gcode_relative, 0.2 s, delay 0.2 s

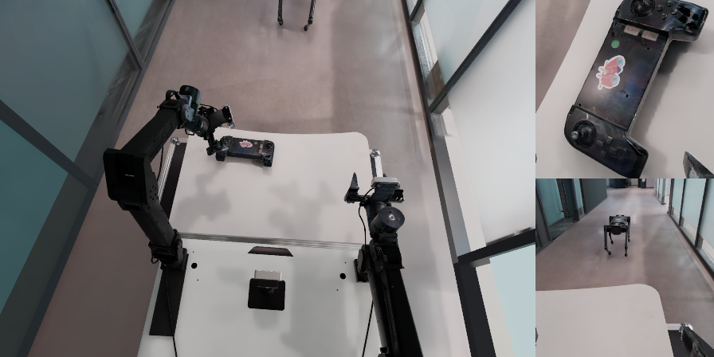R 249 -292 161, 100 3 -8, 2 -100 -4, 88. L 390 185 138, 28 -47 -84, -93 -34 -12, 88. Camera -174 5 920, 47 2 -88, 6 -100 1

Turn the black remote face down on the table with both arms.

T2 G91 G1 X16.7 Y-13.2 Z-21.4 A5.2 B5.6 C-7.4 S87.8
